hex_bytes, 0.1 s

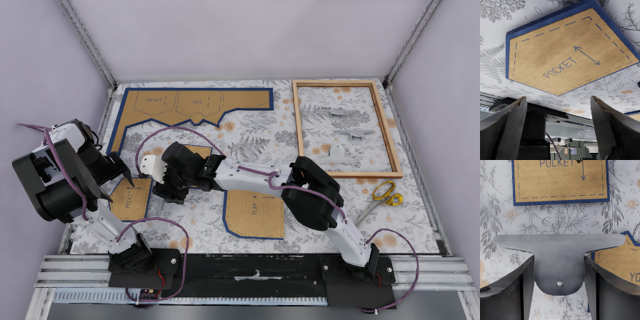R -236 769 326, -77 64 4, 5 0 100, 51. L -395 795 342, 13 98 -14, 74 0 67, 70. Camera 855, -2 87 49, 100 2 0

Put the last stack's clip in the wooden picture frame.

8048077FE800800800E3D8058017F08028097FF317
